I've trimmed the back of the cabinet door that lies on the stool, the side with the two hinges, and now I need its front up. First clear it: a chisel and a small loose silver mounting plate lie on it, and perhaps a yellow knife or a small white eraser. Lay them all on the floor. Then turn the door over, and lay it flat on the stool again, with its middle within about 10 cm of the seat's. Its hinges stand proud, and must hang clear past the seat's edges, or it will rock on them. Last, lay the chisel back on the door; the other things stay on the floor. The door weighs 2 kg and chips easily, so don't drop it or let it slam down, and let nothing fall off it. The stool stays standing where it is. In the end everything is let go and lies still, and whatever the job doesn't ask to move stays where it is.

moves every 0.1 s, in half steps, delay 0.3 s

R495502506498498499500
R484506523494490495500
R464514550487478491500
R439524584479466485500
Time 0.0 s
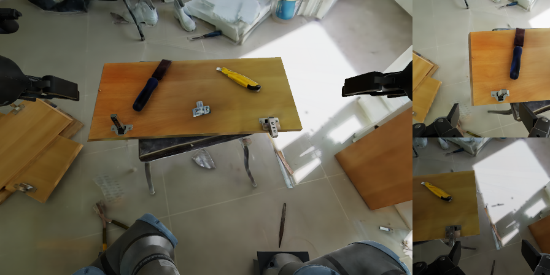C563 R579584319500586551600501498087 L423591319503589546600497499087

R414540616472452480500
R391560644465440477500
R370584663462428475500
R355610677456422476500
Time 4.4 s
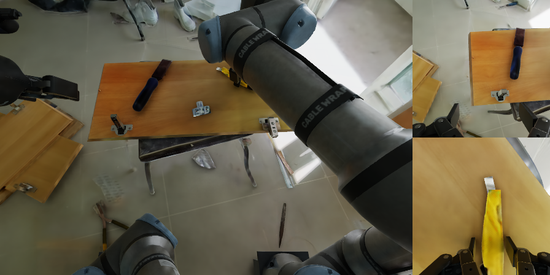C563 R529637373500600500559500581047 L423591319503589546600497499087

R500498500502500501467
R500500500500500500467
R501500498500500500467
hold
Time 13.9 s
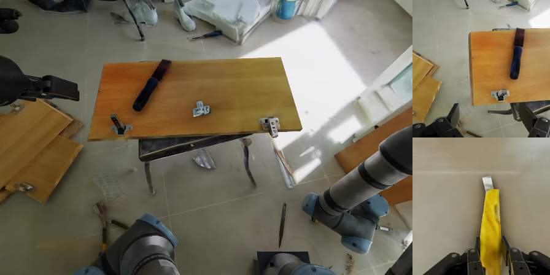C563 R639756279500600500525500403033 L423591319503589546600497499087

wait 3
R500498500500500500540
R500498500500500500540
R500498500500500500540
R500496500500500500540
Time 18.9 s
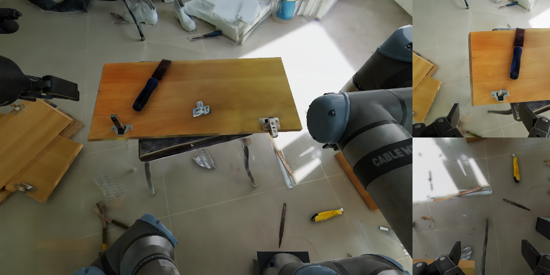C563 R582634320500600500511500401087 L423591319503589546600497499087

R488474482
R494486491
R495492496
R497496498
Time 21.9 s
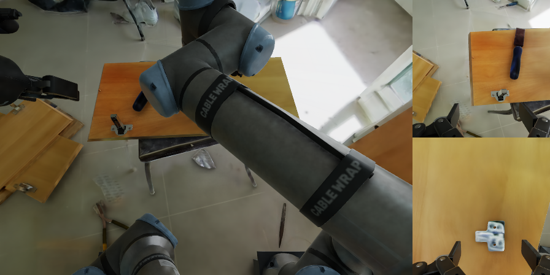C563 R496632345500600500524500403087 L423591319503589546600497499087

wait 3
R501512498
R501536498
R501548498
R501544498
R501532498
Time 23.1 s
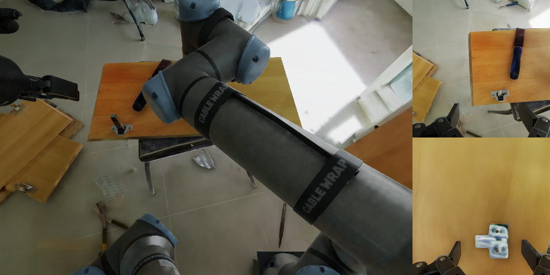C563 R496637346500600500524500403087 L423591319503589546600497499087

hold
hold
hold
hold
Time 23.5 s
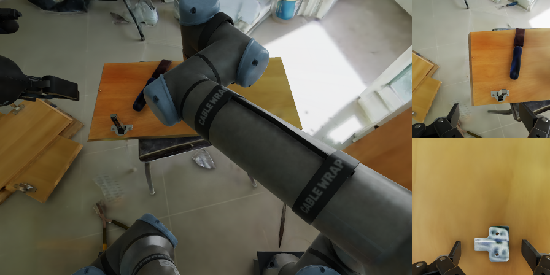C563 R497638345500600500524500403087 L423591319503589546600497499087

hold
R499496502
R499496502
hold
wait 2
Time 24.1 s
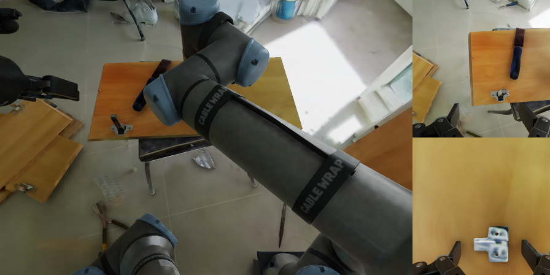C563 R497638345500600500524500403087 L423591319503589546600497499087

hold
R500500500500500500460
R500500500500500500460
R500500500500500500460
hold
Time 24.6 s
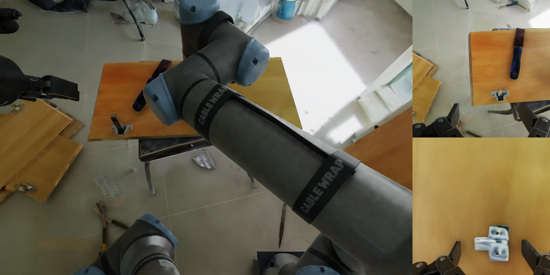C563 R496638345500600500524500403087 L423591319503589546600497499087

R500500500500500500460
R500500500500500500460
R500500500500500500460
R500500500500500500460
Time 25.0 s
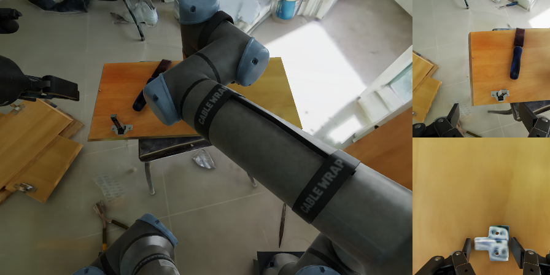C563 R496638345500600500524500403056 L423591319503589546600497499087

R500500500500500500460
hold
hold
hold
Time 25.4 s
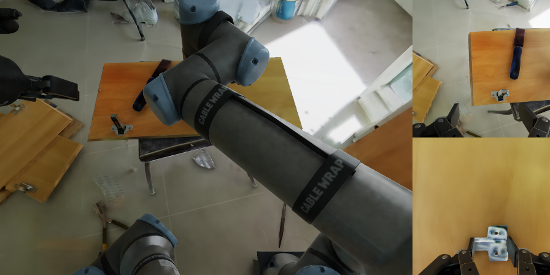C563 R496638345500600500524500403050 L423591319503589546600497499087

hold
R500488500
R500476500
R500464500
R500456500
R500454500
R500464500
R500476500
R501486498
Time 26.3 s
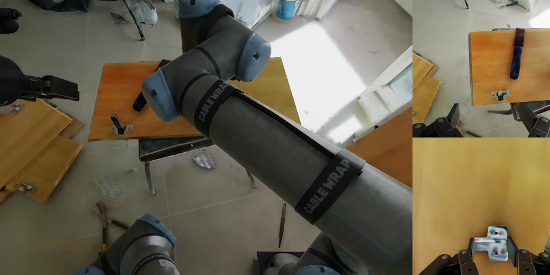C563 R496634345500600500524500403050 L423591319503589546600497499087

R501492498
R501496498
hold
hold
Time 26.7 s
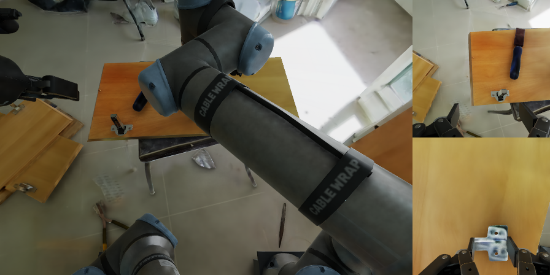C563 R496631345500600500524500403050 L423591319503589546600497499087

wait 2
R512502504
R548500515
R602496529
R670492541
R736488545500502500490
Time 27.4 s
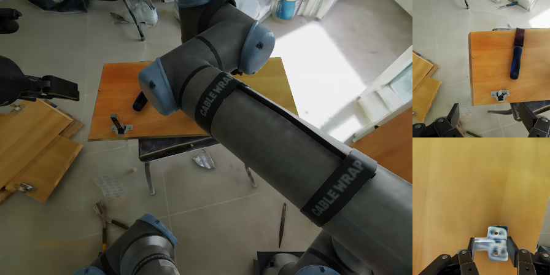C563 R497630346500600500524500403050 L423591319503589546600497499087

R703490533
R746488522
R784486503498504499490
R734490496
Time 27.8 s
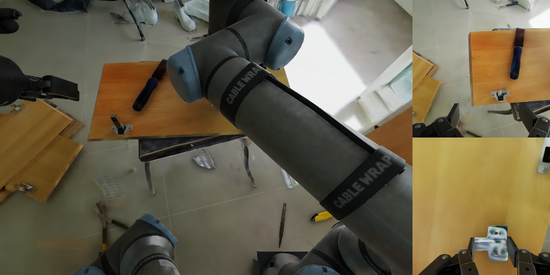C563 R518629351500600500524500403050 L423591319503589546600497499087

R772488474
R701492475
R741492449
R769490421500504500490
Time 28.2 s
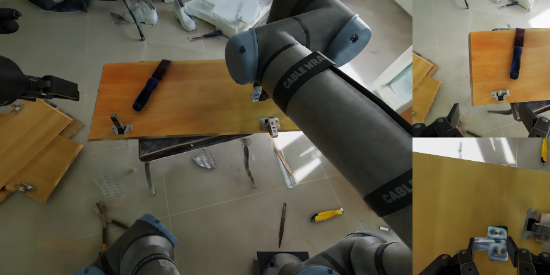C563 R548627352500600500522500403050 L423591319503589546600497499087

R722494428
R738492403
R736494382
R683496400
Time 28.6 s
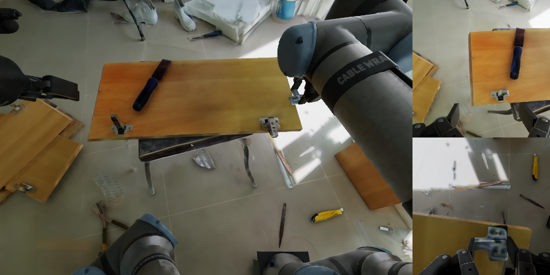C563 R573626347500600500522500402050 L423591319503589546600497499087

R681496386500502500490
R661498382
R643498386
R613500404
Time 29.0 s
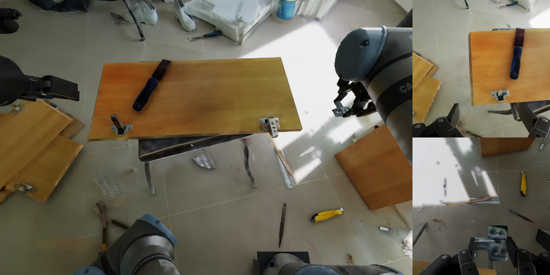C563 R603625334500600500520500402050 L423591319503589546600497499087

R575500433
R542502459
R521502478
R511502488
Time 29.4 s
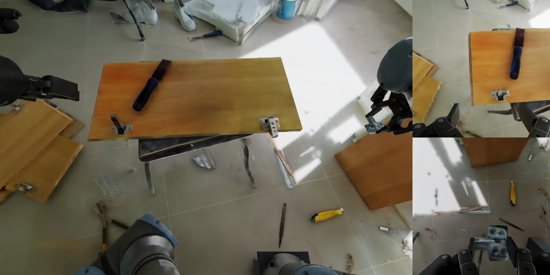C563 R619625322500600501520501402050 L423591319503589546600497499087

R505502494
R502502497
hold
hold
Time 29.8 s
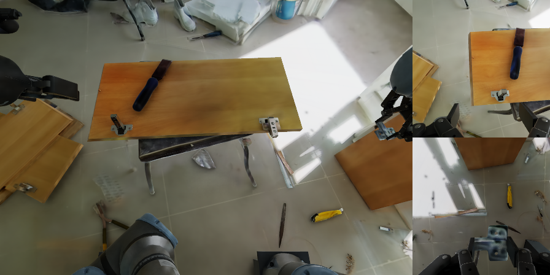C563 R622625319500600501520500402050 L423591319503589546600497499087

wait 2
R500506503
R503522512500498500490
R511546525500494500490
R518578543500488500490
R526610556500482500490
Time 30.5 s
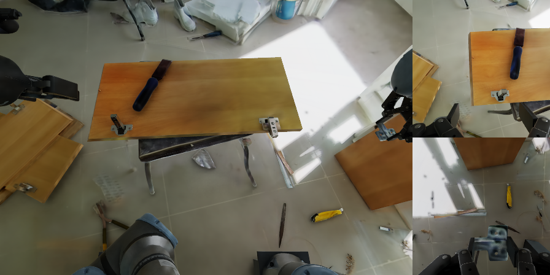C563 R622625319500600500520500402050 L423591319503589546600497499087

R532644565500474500490
R537678569500470500490
R541708566500464500490
R541732556500460500490
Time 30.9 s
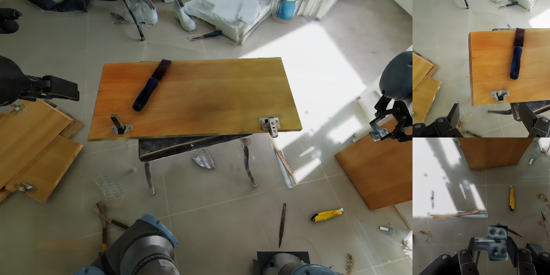C563 R625635324500600500525500403050 L423591319503589546600497499087

R541754542500456500490
R530698527500466500490
R527708510500464500490
R524718495500462500490
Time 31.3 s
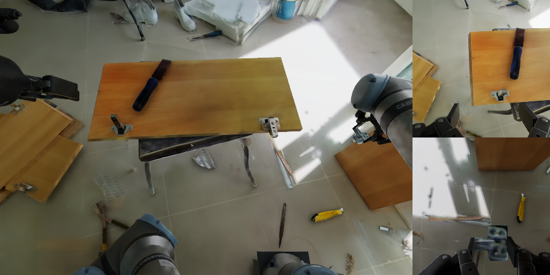C563 R629660332500600500540500408050 L423591319503589546600497499087

R520742475500458500490
R516756454500454500490
R510700458500464500490
R505696442500462500490
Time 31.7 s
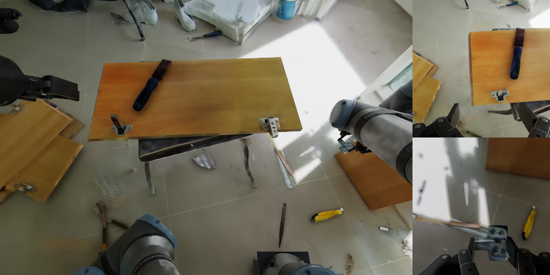C563 R633687333500600500554500416050 L423591319503589546600497499087

R498690427500462500490
R494694409500458500490
R487692395500456500490
R483678384500458500490
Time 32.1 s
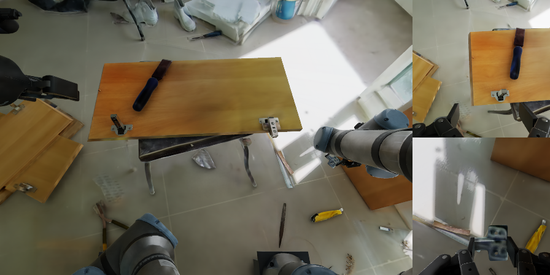C563 R634713327500600500567500426050 L423591319503589546600497499087

R479658382500460500490
R477636385500462500490
R477612392500466500490
R479590406500472500490
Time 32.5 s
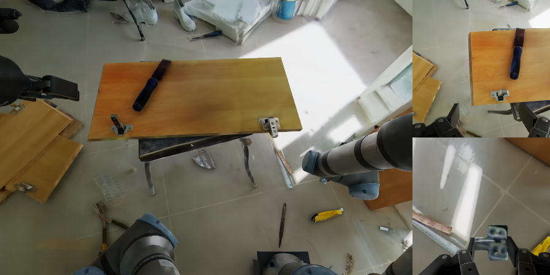C563 R633733317500600500578500437050 L423591319503589546600497499087

R482568423500478500490
R487548443500484500490
R490530463500490500490
R495516479500494500490
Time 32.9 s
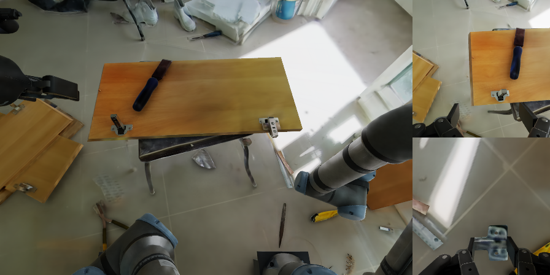C563 R630749302500600500587500450050 L423591319503589546600497499087

R497508490
R499504494
hold
hold
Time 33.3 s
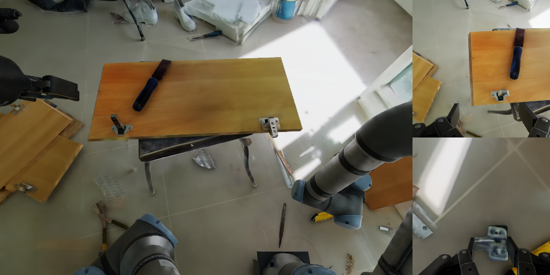C563 R629752298500600500589500454050 L423591319503589546600497499087

hold
hold
hold
R499510502
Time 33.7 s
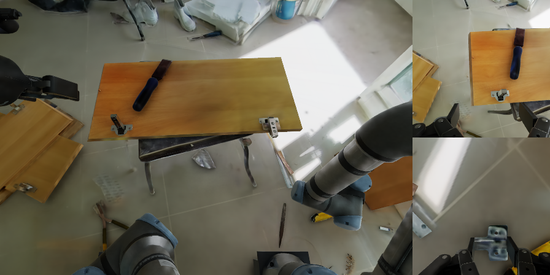C563 R629752298500600500589500454050 L423591319503589546600497499087

R499528502
R499536502
R500532503
R500522503
R500512503
R502506504
R502502504
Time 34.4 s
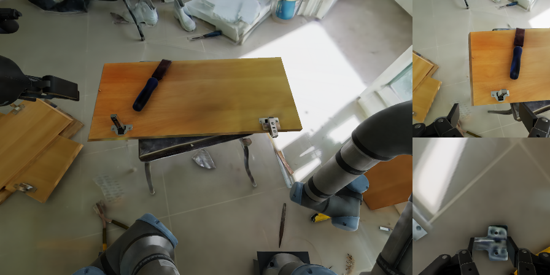C563 R629756297500600500589500454050 L423591319503589546600497499087

hold
hold
hold
hold
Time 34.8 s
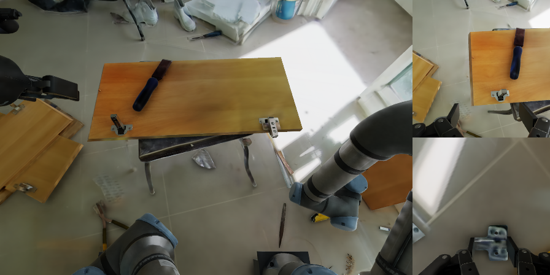C563 R629757298500600500589500454050 L423591319503589546600497499087

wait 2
R500498500500500500537
R500498500500500500537
R500496500500500500537
R500496500500500500537
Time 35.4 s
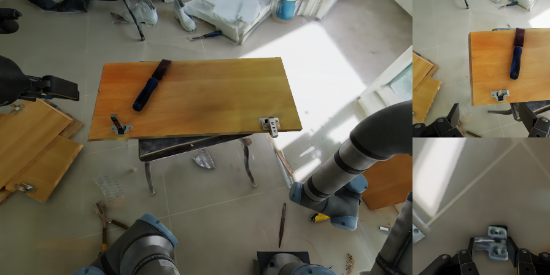C563 R629757298500600500589500454050 L423591319503589546600497499087

R500486500500500500535
R498476499500500500520
R498464499500500500505
R498458499
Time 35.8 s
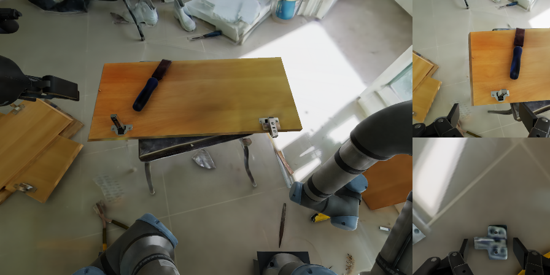C563 R629756298500600500589500454082 L423591319503589546600497499087

R498456499484500506500
R498454496469500512500
R498452496454500519500
R500450497445500522500
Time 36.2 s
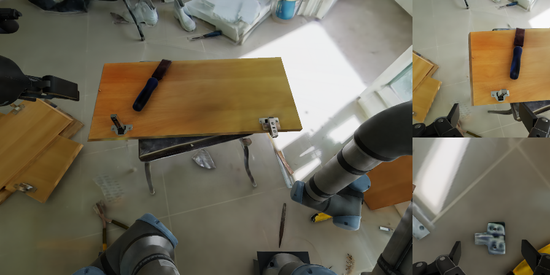C563 R629752298499600500589500454087 L423591319503589546600497499087

R498448496441500524500
R498446496438500524500
R498444496437500526500
R498444496437500526500
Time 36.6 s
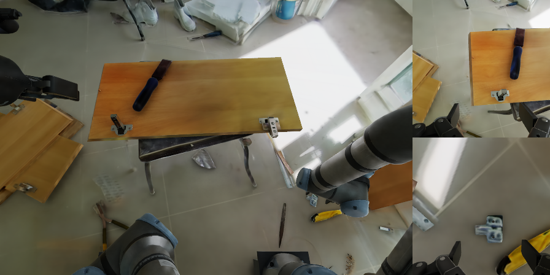C563 R628747297492598480589498454087 L423591319503589546600497499087

R498442499437500526500
R498442499436500528500
R498458496450500521500
R500472497467500515500
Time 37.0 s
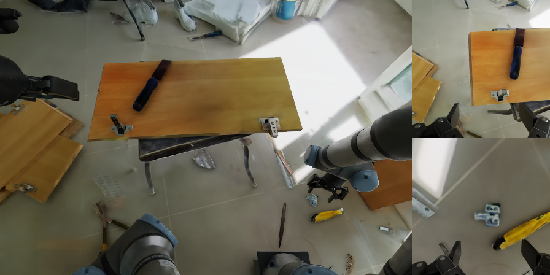C563 R628740297482588456589496455087 L423591319503589546600497499087

R498484499481500509500
R498494499491500506500
hold
hold
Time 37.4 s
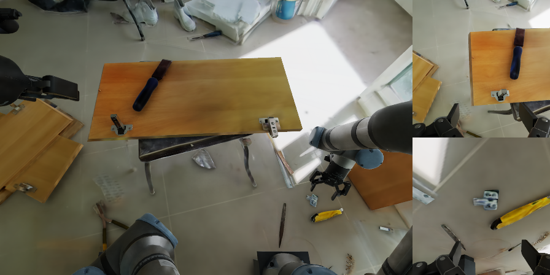C563 R628735296475576440590495456087 L423591319503589546600497499087

hold
hold
hold
hold
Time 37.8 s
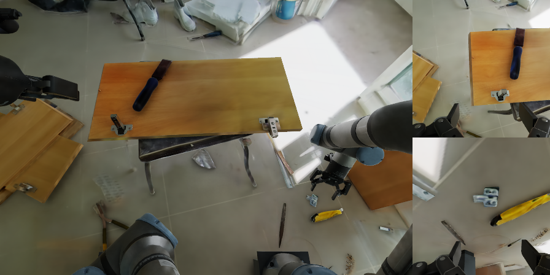C563 R628735296474574438590495456087 L423591319503589546600497499087

hold
R499498502
R490492507500498507500
R476480512500494517500
R458466524499492532500
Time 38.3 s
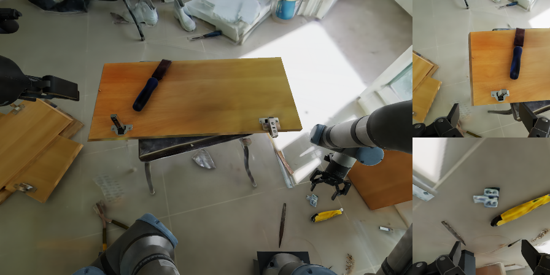C563 R628735296474574438590495456087 L423591319503589546600497499087

R441450537502490546500
R425430549504488560500
R410412561507488569500
R399390572510488579500
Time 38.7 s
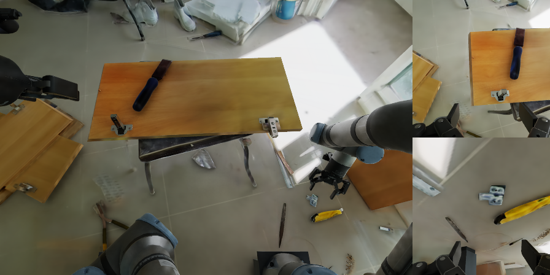C563 R625733298469572438591503458087 L423591319503589546600497499087

R390370584514492587500
R384348596518494592500
R382330609523500595500
R381312621529506597500
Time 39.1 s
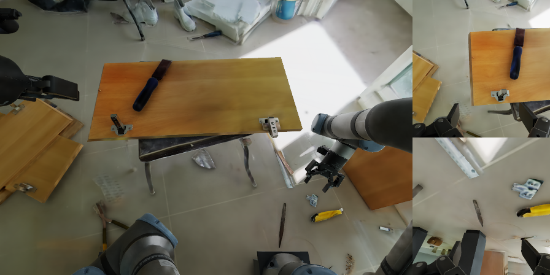C563 R613722305452561437588531463087 L423591319503589546600497499087

R382300632533512595500
R412342604526512573500
R416336612530516568500
R422330619532520565500
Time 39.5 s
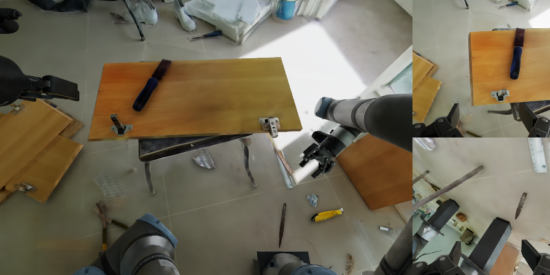C563 R599702318430543442567566468087 L423591319503589546600497499087

R420314632536526566500
R421304643539532565500
R426304647540536561500
R434312647540538554500
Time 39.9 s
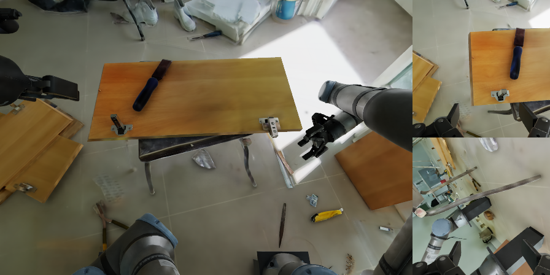C563 R590685330418528451546585472087 L423591319503589546600497499087

R444326639537540544500
R454344629536538536500
R461366615532536528500
R470386599528532520500
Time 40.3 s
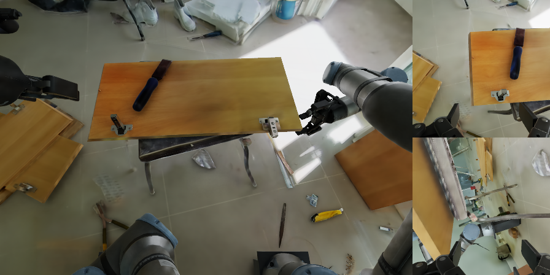C563 R580660349406510469515598484087 L423591319503589546600497499087

R477410580522526514500
R483434557516518509500
R490456535511512505500
R493472520506506502500
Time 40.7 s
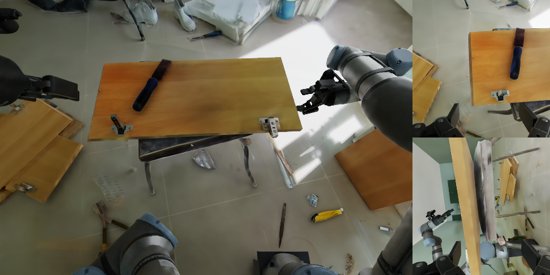C563 R575645363401502484502600495087 L423591319503589546600497499087

R496482509
R496488505
R499490502
R499492502
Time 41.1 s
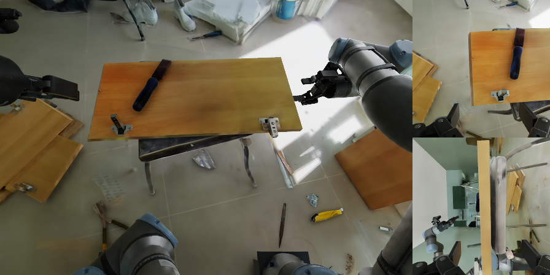C563 R574640367401500489500600499087 L423591319503589546600497499087

R500494500
R500496500
hold
hold
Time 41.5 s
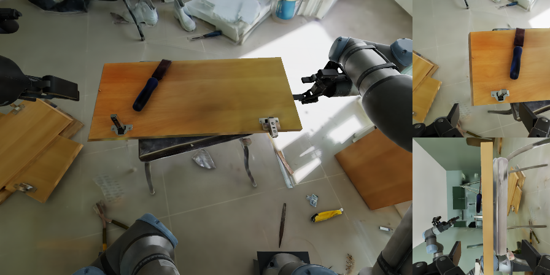C563 R574640367401500489500600500087 L423591319503589546600497499087

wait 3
L501502506498502499500
L502506524492504497500
L510518551484510496500
L520532586472516495500
L536552625462522498500
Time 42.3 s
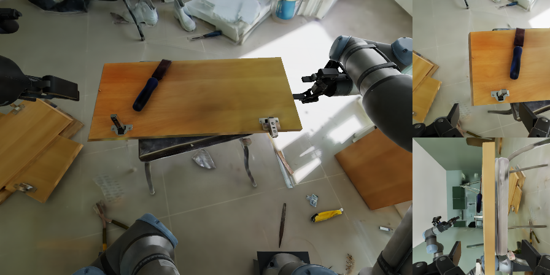C563 R574639367401500489500600500087 L423591319503589546600497499087

L561578658454526502500
L590606683449530505500
L622632697447532511500
L605610652460526511500
